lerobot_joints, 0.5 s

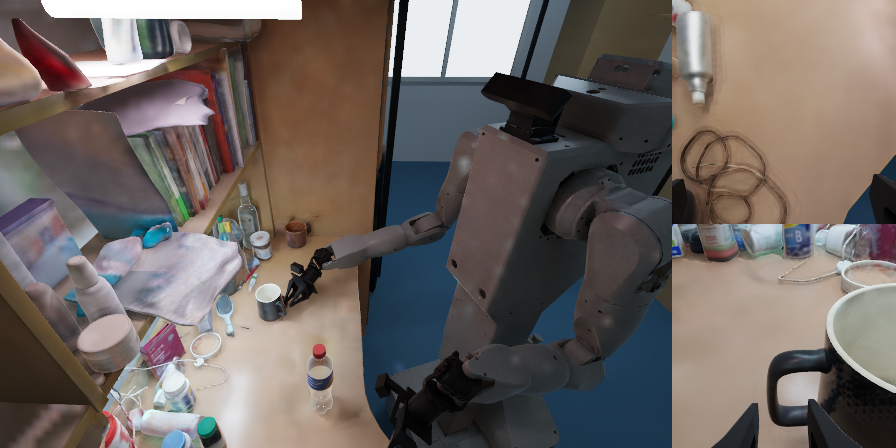R joints 7 -23 -3 86 -18 -5 40, 582 -301 74, 78 58 -26, 58 -81 -8, 25. L joints -14 1 3 -127 -75 46 73, 453 232 168, 57 -2 -82, -55 -76 -36, 89. Torso joints -240. Base. Camera 669 500 943, -25 -79 -56, -95 31 0
{"right_j1.pos": 7.1, "right_j2.pos": -23.4, "right_j3.pos": -3.1, "right_j4.pos": 85.8, "right_j5.pos": -17.6, "right_j6.pos": -4.6, "right_j7.pos": 40.4, "right_grip.pos": 28, "left_j1.pos": -14.5, "left_j2.pos": 0.6, "left_j3.pos": 2.8, "left_j4.pos": -127.3, "left_j5.pos": -74.5, "left_j6.pos": 46.0, "left_j7.pos": 73.3, "left_grip.pos": 99, "t1.pos": -240.0, "forward.pos": 0.0, "left.pos": 0.0, "turn_left.pos": 0.0}

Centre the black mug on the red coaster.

{"right_j1.pos": 5.6, "right_j2.pos": -21.7, "right_j3.pos": -1.7, "right_j4.pos": 84.1, "right_j5.pos": -16.2, "right_j6.pos": -4.1, "right_j7.pos": 38.5, "right_grip.pos": 29, "left_j1.pos": -14.5, "left_j2.pos": 0.6, "left_j3.pos": 2.8, "left_j4.pos": -127.3, "left_j5.pos": -74.5, "left_j6.pos": 46.0, "left_j7.pos": 73.3, "left_grip.pos": 99, "t1.pos": -240.0, "forward.pos": 0.0, "left.pos": 0.0, "turn_left.pos": 0.0}
